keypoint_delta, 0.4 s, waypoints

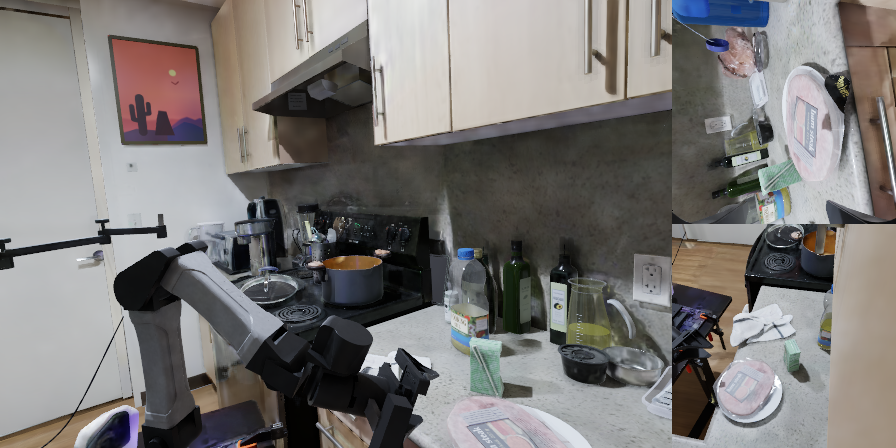R 118 350 562, 91 39 17, -38 92 -6, 74. Camera 479, -1 11 99, 100 7 0

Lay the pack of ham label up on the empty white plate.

done
